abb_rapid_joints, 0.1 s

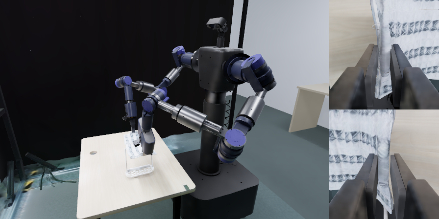R joints 152 -105 -83 -49 9 102 26, 550 45 224, 1 37 -93, 2 -93 -37, 10. L joints 36 52 -45 -87 -75 89 -50, 548 302 219, 0 -37 -93, -1 -93 37, 10. Camera 746 1147 763, -32 -88 -34, -94 34 0
T_ROB_R: MoveAbsJ [152.2,-104.6,-83.4,-49.3,8.6,101.5,25.9], vmax, fine, tool0;
T_ROB_R: g_MoveTo 10.2;
T_ROB_L: MoveAbsJ [36.2,51.7,-44.9,-86.8,-75.3,88.6,-49.7], vmax, fine, tool0;
T_ROB_L: g_MoveTo 10.3;

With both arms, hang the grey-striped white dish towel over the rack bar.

T_ROB_R: MoveAbsJ [146.3,-103.6,-80.9,-50.3,12.6,95.4,22.5], vmax, fine, tool0;
T_ROB_R: g_MoveTo 0.0;
T_ROB_L: MoveAbsJ [43.4,52.6,-49.6,-83.4,-75.8,82.4,-42.9], vmax, fine, tool0;
T_ROB_L: g_MoveTo 0.0;
